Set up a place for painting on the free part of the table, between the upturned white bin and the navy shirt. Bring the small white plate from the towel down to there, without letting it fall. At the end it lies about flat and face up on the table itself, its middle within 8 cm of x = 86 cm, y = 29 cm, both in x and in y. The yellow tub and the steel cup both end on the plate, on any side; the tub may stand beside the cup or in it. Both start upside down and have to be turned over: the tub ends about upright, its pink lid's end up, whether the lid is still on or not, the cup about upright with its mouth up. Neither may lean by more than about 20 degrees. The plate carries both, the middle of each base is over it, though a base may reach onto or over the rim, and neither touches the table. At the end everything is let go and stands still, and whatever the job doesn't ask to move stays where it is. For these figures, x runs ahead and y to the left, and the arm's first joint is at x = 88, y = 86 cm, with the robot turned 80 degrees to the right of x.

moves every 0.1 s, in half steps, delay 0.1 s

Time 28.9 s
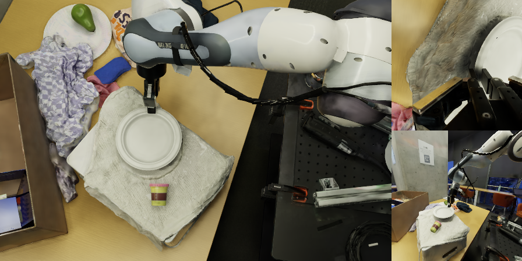C573 R465771348493585448494448415015e564663330

R596476547492520499490
R594480546493520502490
R595482549494522504490
R579482534494516504490
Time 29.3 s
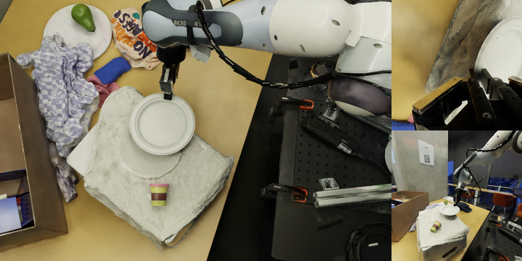C573 R475770356489584447484446417015e568657332

R581482535496516505490
R580482537496518505490
R586484543496520505490
R575482535496516505490
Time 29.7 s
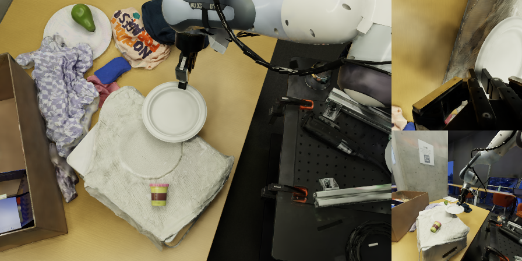C573 R484771364484583447476445420015e571652333

R576486535496516505490
R578490538496518505490
R582496544498520506490
R586506545498522506490
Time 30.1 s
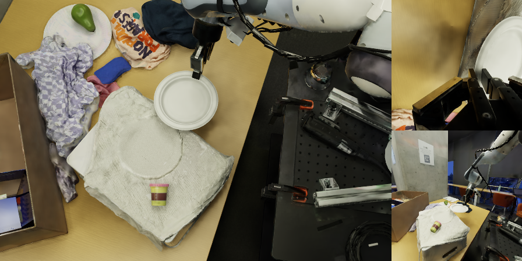C573 R493772372479583448468444424015e574648336

R586514545499522504490
R584522545499522504490
R560512527499516504490
R552524522500516504490
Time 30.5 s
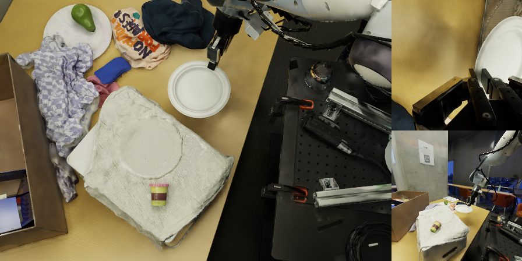C573 R505777381473582450458443429015e577647339

R546538520500518504490
R546550520501520503490
R540570517501520503490
R534584513504520501490
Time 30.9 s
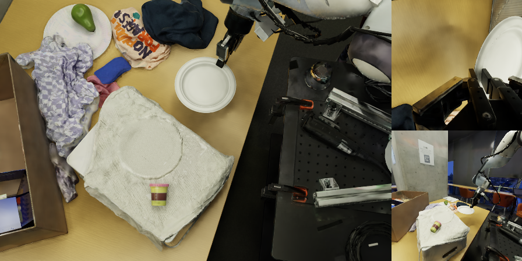C573 R510783385468582453452443433015e576648341

R522588508504520501490
R516594502504518501490
R509590499504516501490
R507584498504514501490
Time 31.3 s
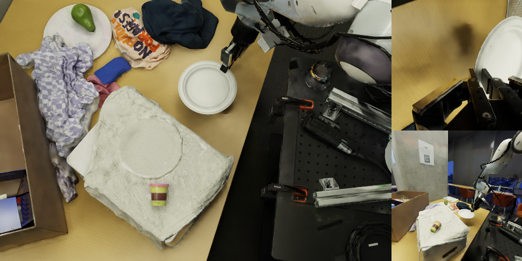C573 R513796386463583457444444439015e573654343

R504558501504508501490
R500546506504506501490
R495536509
R494532511505502504490
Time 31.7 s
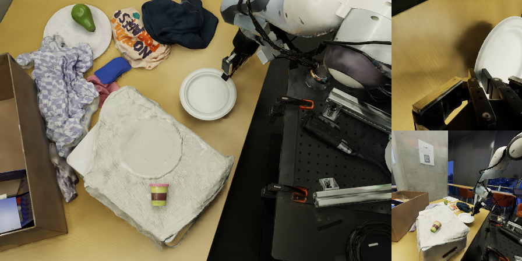C573 R514807385462583460440445442015e570660344

R496530509
R497526507
R497522507
R497518507
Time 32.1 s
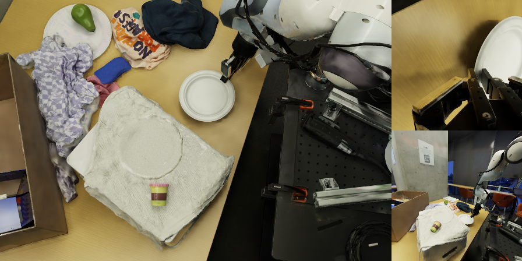C573 R514812385461583460439445443015e568663345

R497516507
R497516507
R499516508
R499512508
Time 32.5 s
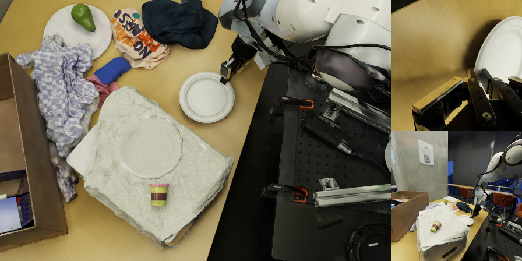C573 R514815386461583460439445443015e567666345

R499506508
R497502507
R498498506
R498496506
